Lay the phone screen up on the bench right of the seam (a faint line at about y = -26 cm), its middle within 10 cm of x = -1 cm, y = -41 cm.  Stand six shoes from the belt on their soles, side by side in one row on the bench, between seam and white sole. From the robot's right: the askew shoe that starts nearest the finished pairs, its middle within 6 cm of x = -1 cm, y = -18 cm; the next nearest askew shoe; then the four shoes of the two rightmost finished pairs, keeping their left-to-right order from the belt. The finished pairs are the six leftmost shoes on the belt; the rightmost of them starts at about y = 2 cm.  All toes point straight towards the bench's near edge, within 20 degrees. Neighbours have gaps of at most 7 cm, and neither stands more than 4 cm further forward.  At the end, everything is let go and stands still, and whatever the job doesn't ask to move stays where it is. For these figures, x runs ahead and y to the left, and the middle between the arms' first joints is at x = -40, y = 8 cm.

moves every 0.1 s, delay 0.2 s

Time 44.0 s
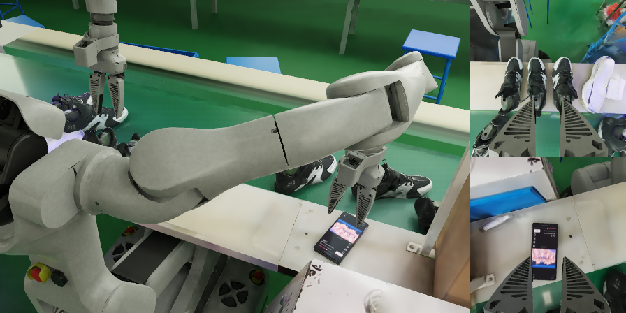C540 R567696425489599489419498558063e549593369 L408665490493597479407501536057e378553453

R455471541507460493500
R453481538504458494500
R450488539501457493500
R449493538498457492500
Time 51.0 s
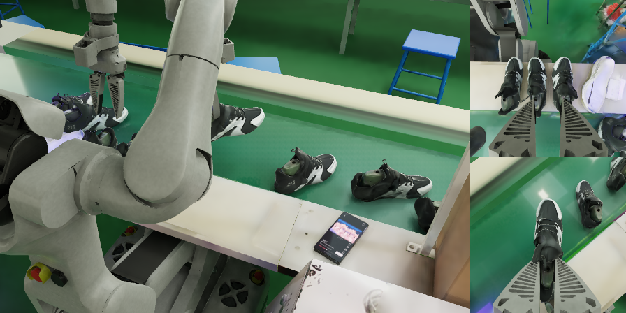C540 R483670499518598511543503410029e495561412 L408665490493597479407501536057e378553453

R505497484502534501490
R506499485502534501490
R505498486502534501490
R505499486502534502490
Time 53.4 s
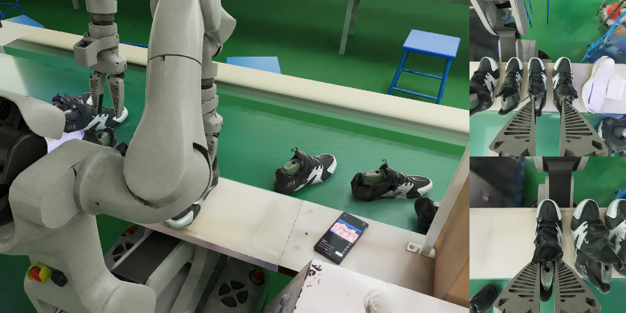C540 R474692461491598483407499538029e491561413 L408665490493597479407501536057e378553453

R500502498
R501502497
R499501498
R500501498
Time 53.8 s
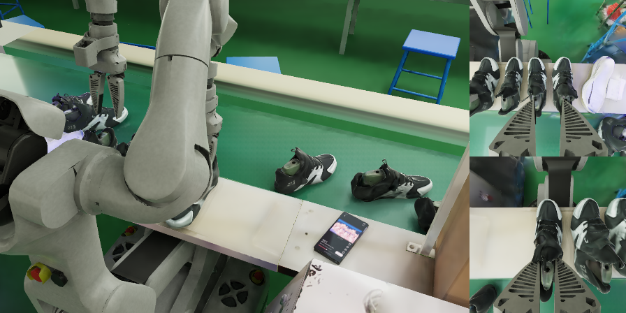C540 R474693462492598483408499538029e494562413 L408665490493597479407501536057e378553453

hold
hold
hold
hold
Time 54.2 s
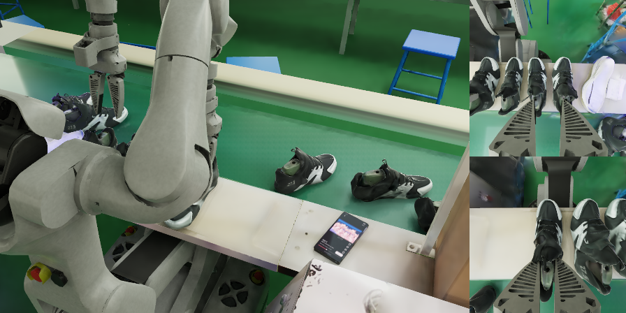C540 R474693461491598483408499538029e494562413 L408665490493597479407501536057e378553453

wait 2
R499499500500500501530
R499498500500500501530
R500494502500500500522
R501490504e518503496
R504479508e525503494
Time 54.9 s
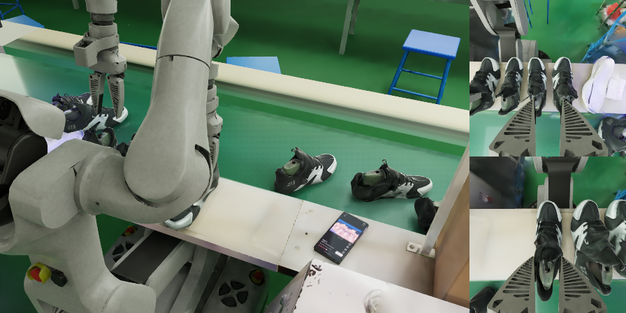C540 R474692461491598482408498538055e495562413 L408665490493597479407501536057e378553453

R510471512502501500500
R518468512503495499500
R527467511505489497500e521499490
R543475507507482495500e530500486
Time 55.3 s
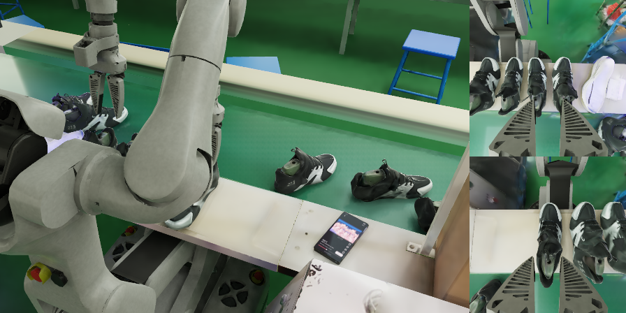C540 R476684463492598482407499536057e502562411 L408665490493597479407501536057e378553453

R554483504508478494500
R557489499505474494500
R559492498504472494500
R563499495501472494500e544535487
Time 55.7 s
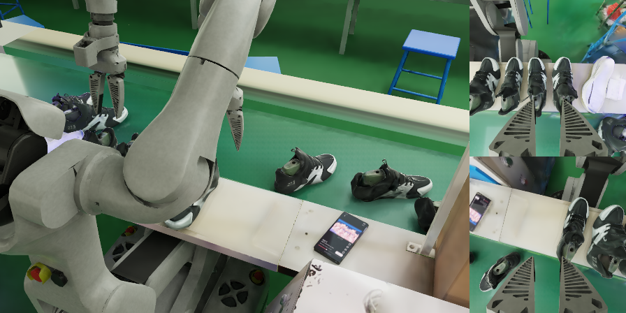C540 R495675466506599491400506507057e512563406 L408665490493597479407501536057e378553453

R566502493498471494500e534525486
R571506491496470493500e528515481
R576502493496465492500e528503472
R586501493495460491500e528492461
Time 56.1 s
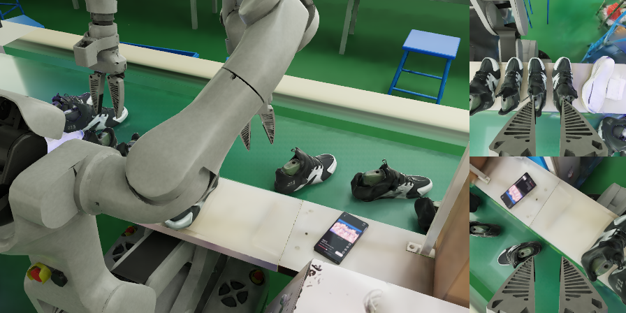C540 R517674466517599498405515472057e524569401 L408665490493597479407501536057e378553453

R595500495494454490500e529485452
R602501493492449490500e529484446
R603504487488444490500e529486443
R603508479485442490500e528492444
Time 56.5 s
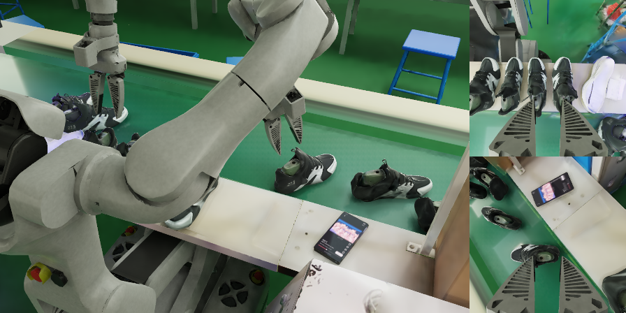C540 R538676468525597503417523449057e530569394 L408665490493597479407501536057e378553452

R600512472482443491500e527501447
R595517469481446493500e526513456
R590520471483451495500e523524468
R580521474485459497500e519531483
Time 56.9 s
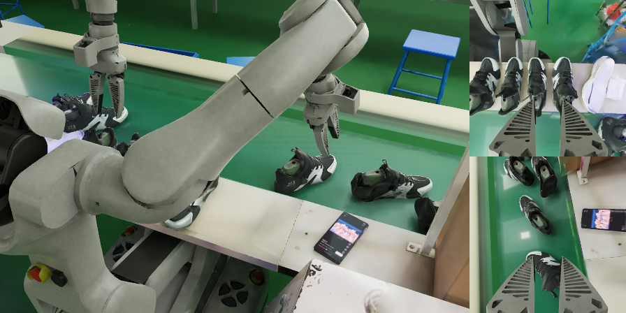C540 R568678470531594512456525414057e538568381 L408665490493597479407501536057e378553452

R571524476487465498500e514536497
R552521479490476499500e509531504
R533516484493485500500e505524508
R513509492497494501500
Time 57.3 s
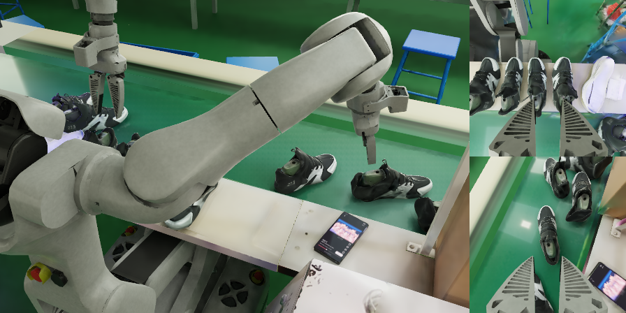C540 R594683465530594513502513401057e543576376 L408665490493597479407501536057e378553452

R502504498
hold
hold
hold
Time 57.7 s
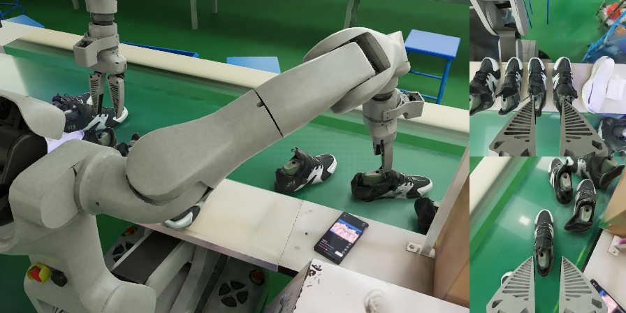C540 R600686462529595512511509401057e544582377 L408665490493597479407501536057e378553452

hold
R500505505
R501509510
R503523512
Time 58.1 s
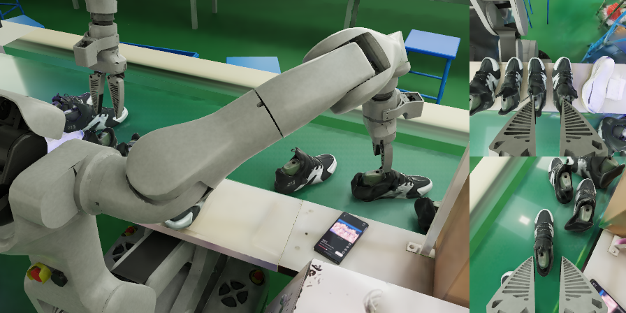C540 R600686463529595512511509401057e544583378 L408665490493597479407501536057e378553452

R506535512
R507539506
R507536502
R504525500
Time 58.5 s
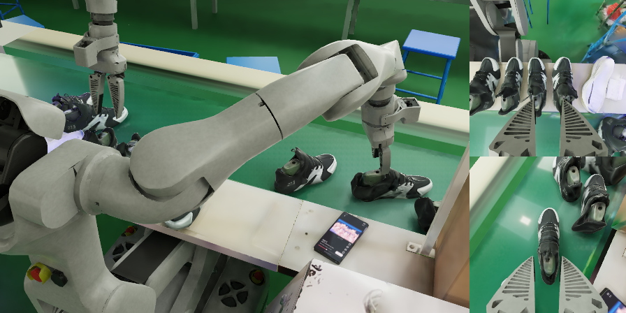C540 R602695468529595512511510401057e543590384 L408665490493597479407501536057e378553452

R501516499
R499507501499499500494
R499504501499499500494
R499502501500500500460
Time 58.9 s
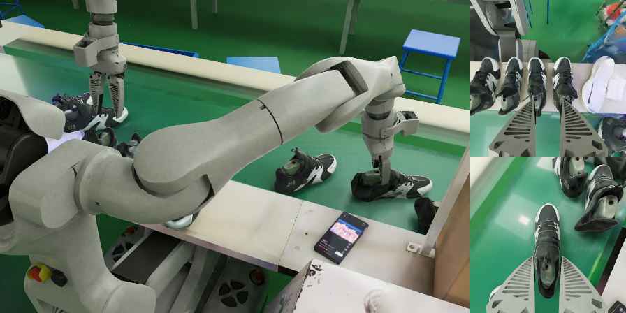C540 R604703468529595512512509401056e543598387 L408665490493597479407501536057e378553452

R499501499500500501461
R500500499500500500481
R500500500500501500482
R500500500500501500482
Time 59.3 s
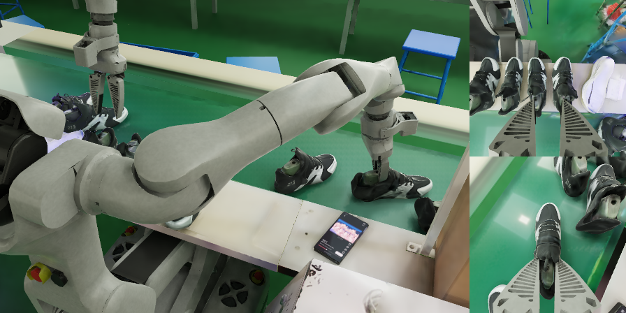C540 R604704469529595511513508401031e542599388 L408665490493597479407501536057e378553452

R500500500500500500482
R500496500
R500493500
R501481500
R501471499
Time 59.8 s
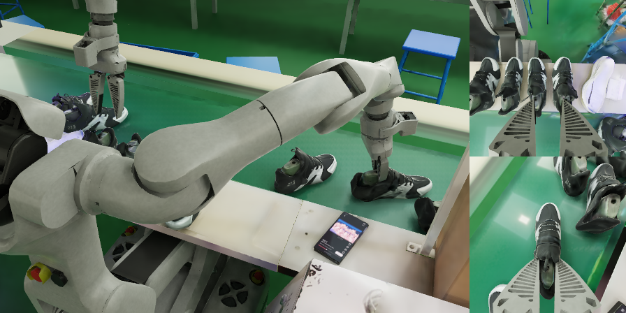C540 R603703469528595511512508401031e542598388 L408665490493597479407501536057e378553452

R501472501
R501477501
R501487500
R501494500
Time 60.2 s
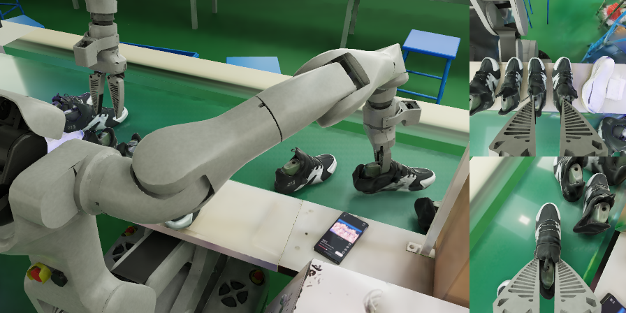C540 R603695469529595511512508401031e543594387 L408665490493597479407501536057e378553452

hold
hold
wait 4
R499494499
R498488498
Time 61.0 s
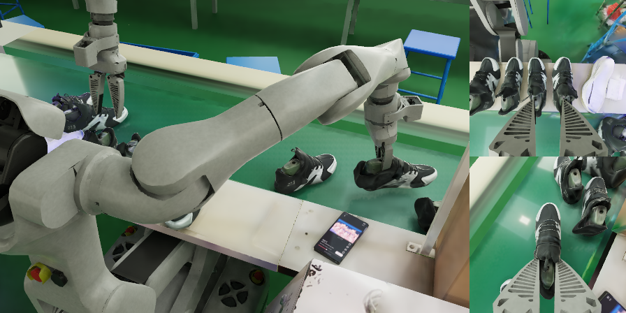C540 R604692469529595511512508401031e543592386 L408665490493597479407501536057e378553452

R492474497501502500490
R488463495502503500490
R479453494503505499490
R472449492503506499490
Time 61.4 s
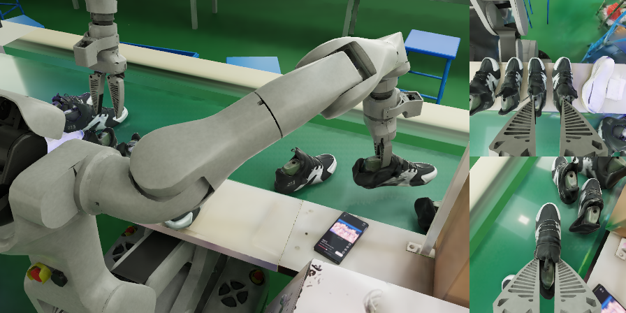C540 R601687466528595510511508401031e543586383 L408665490493597479407501536057e378553452

R462454492504512499490
R457462492504517499490
R448477490503522499490
R445486491503527499490
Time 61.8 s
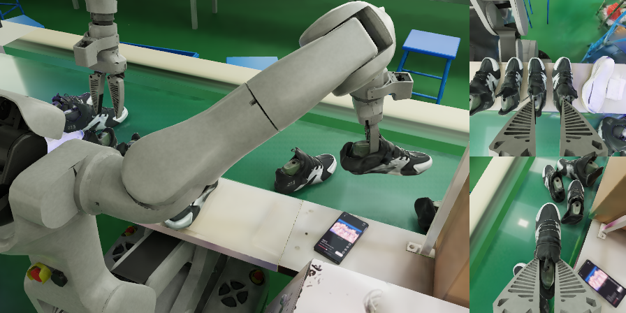C540 R587671462530595509497511401031e542570373 L408665490493597479407501536057e378553452

R441492490502530499490
R442495489502531499490e474479529
R444498489501531499490e473484534
R445498489501531498490
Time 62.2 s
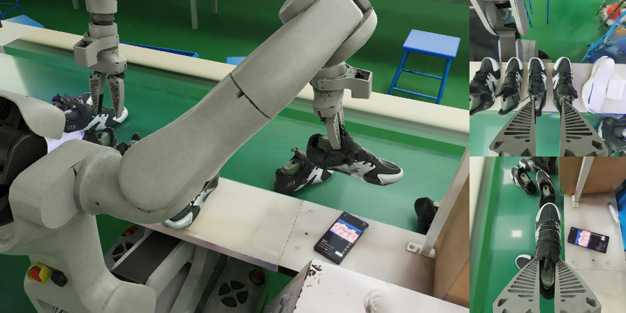C540 R562666457530595501457514411031e535560376 L408665490493597479407501536057e378553452

R447504490501532499490
R451508488500532500490
R455514489499533500490e472509539
R457518489498534501490e458494535
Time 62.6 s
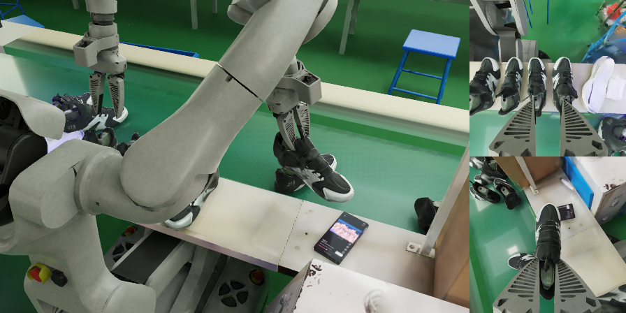C540 R537666454526596491422515439031e526558390 L408665490493597479407501536057e378553452

R454516498500536500490e445485533
R445515502501541500490e435483532
R440516508502544500490e429485531
R435518512503548499490e426488529
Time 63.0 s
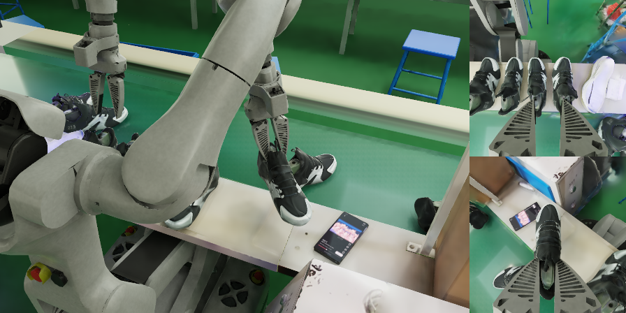C540 R522672448516596478405510471031e516559400 L408665490493597479407501536057e378553452

R438524517502546499490e450501525
R441529520501544499490e475512520
R451536520499537499490e490524521
R461540515497530500490e500533521
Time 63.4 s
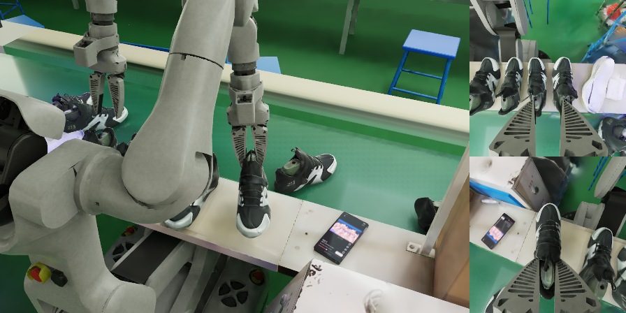C540 R508678446506596473401508507031e504557406 L408665490493597479407501536057e378553452

R474536509496521500490e507533518
R487529503495512500490e512531513
R499517498497503500490
R500507498
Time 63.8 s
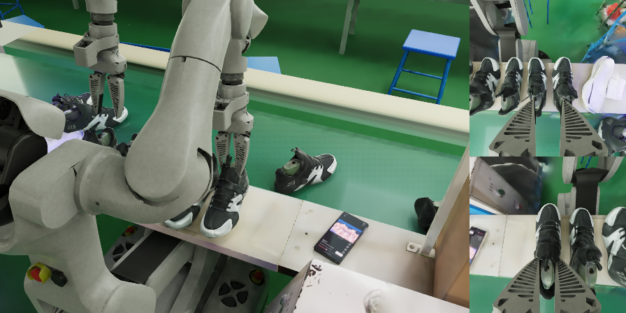C540 R496688451497596471407508535031e503564411 L408665490493597479407501536057e378553452

R498503499
R499502498e507505499
R499502499e507505499
R501502498
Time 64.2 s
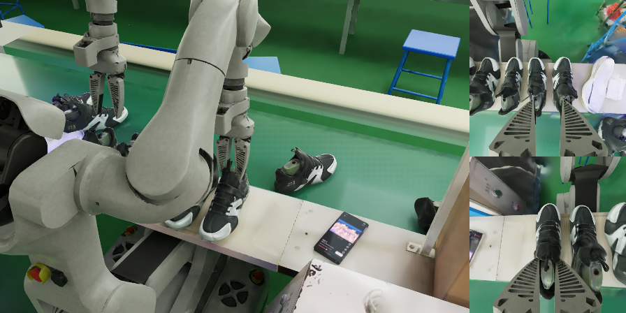C540 R496691451497595470407509537031e505567412 L408665490493597479407501536057e378553452

R500502498
hold
hold
hold
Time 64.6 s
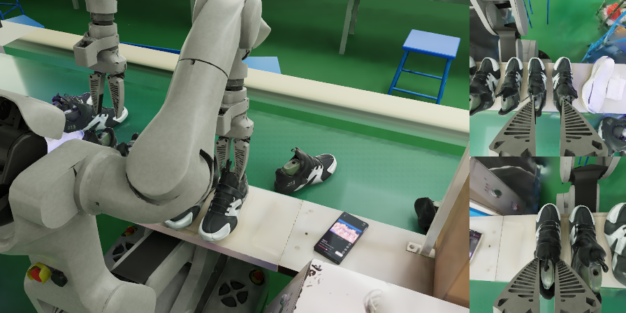C540 R496691451497595470407508537030e507568412 L408665490493597479407501536057e378553452

hold
R499499500500500500529
R500499500500500500529
R500494503500500500521e511505497
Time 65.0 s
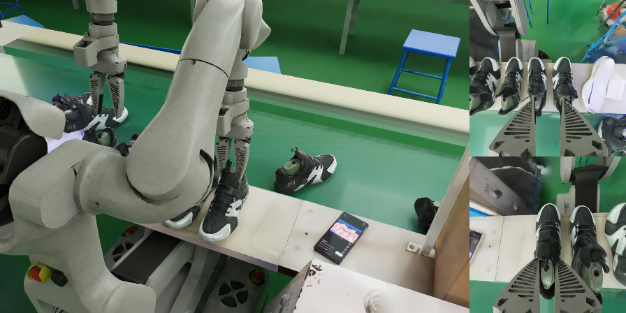C540 R496692451497595469407509536034e507569412 L408665490493597479407501536057e378553452

R500490505e514507496
R503481511501500501500
R504472515
R507469517503492499500
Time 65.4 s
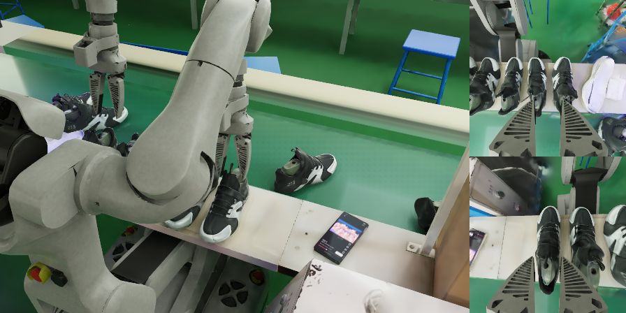C540 R497688452498595469407509535057e510570411 L408665490493597479407501536057e378553452

R513471517506484496500e509501495
R516477517509475495500e518501490
R524485514510470495500
R524491512508463496500
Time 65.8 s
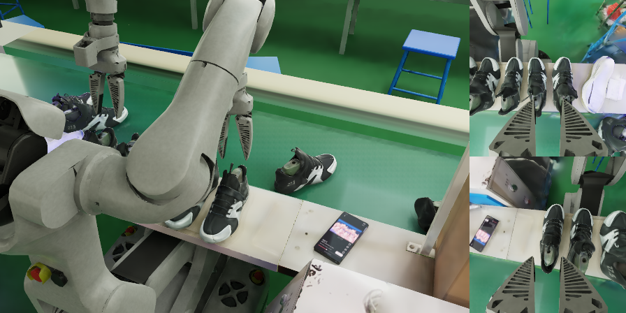C540 R500677459506597475402511519057e512570411 L408665490493597479407501536057e378553452

R525494510506459496500
R528500509502456496500e505482486
R530496513501448494500e511485483
R535494516498439493500e519484475
